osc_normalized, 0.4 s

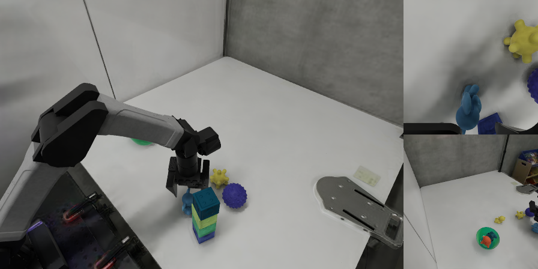R 414 -119 99, 12 10 -99, 66 -76 0, 74. Camera 172 -414 721, 52 51 -69, 70 -71 0

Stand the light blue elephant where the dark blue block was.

[0.018, -0.001, -0.067, -0.003, -0.019, -0.010, -1.00]
